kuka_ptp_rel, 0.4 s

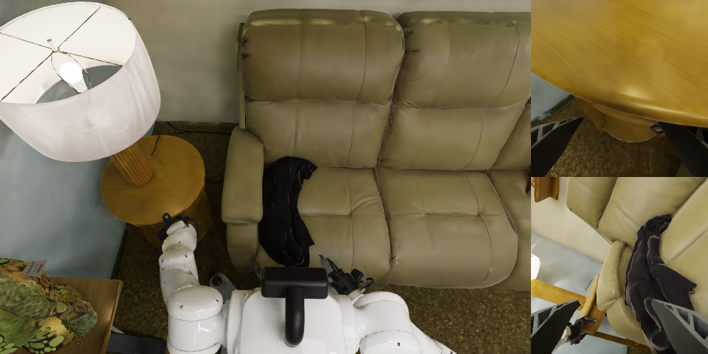R joints -111 -46 50 -79 97 -21 42, 289 -165 68, 85 51 -14, 13 -45 -88, 85. L joints 54 -64 -12 -15 -113 -5 16, 470 503 -58, 49 46 -74, 68 -73 0, 85. Camera -82 42 1336, 50 2 -86, 4 -100 -1

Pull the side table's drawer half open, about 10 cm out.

L: PTP_REL {A1 3.12, A2 7.17, A3 -0.04, A4 -15.72, A5 -0.04, A6 -4.78, A7 6.86}
L: GRIP(84.9)
